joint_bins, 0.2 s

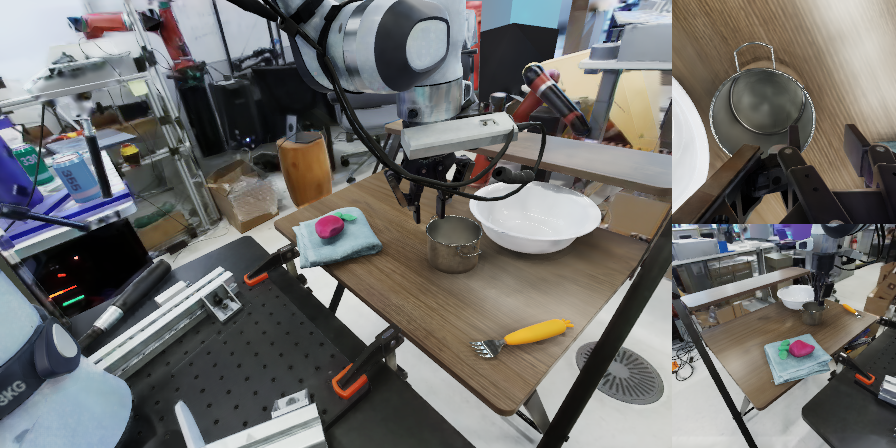R joints -14 24 13 -127 -11 151 -55, 551 -7 112, 0 0 -100, -88 48 0, 37. Camera 180 -333 420, 42 73 -53, 81 -57 -15

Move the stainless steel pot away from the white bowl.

128 132 127 130 126 131 129 111
